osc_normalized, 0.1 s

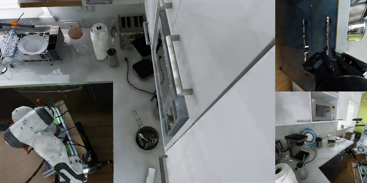R 271 -409 -62, 87 -21 -45, 41 -22 89, 30. Camera 358 -620 1315, 25 39 -89, 85 -52 1

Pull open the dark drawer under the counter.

[0.015, -0.002, -0.011, 0.000, 0.000, 0.000, 0.32]
